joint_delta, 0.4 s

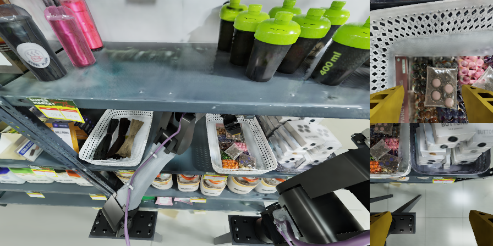R joints -79 68 73 -89 -27 -79, 110 -395 222, 46 0 -89, 2 -100 1, 93. L joints -41 150 143 -59 26 47, 401 -207 70, -1 -56 -83, -100 4 -2, 69. Camera -57 27 584, 67 2 -74, 4 -100 0

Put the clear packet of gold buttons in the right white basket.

L510514519465554520499
